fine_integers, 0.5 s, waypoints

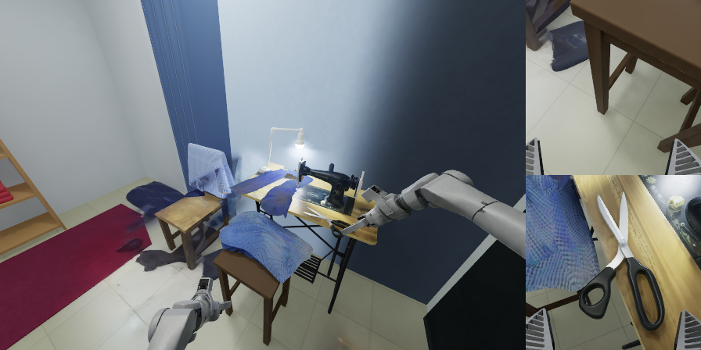R 623 -368 77, 42 31 -85, 61 -79 1, 119. L 438 222 -190, 51 -1 -86, 1 -100 1, 119. Base. Camera 46 23 659, 87 0 -50, 0 -100 0
62276,-36778,7746,-27213,-9260,-7714,11890,43812,22171,-18952,30202,198,8209,11869,0,0,0

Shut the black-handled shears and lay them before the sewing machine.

63123,-36818,7936,-27101,-9273,-7827,11958,43809,22171,-18954,30203,199,8208,11868,-15,13,-4
